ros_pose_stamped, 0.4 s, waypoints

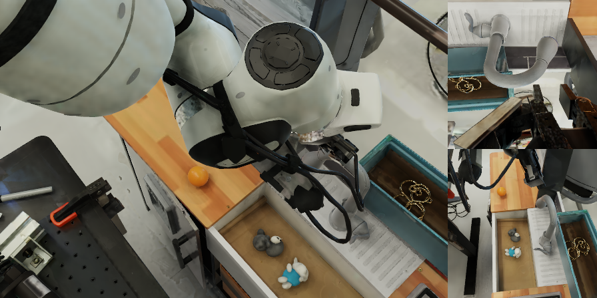R 665 -42 373, 40 3 -92, -7 100 0, 26. Camera 306 -251 1033, 30 38 -87, 79 -61 0
pose: {position: {x: 0.6648, y: -0.0425, z: 0.3735}, orientation: {x: -0.032, y: 0.978, z: 0.008, w: 0.204}}
gripper: {position: 0.0262}

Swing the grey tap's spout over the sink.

pose: {position: {x: 0.7258, y: -0.0455, z: 0.3385}, orientation: {x: -0.026, y: 0.978, z: 0.006, w: 0.206}}
gripper: {position: 0.0263}
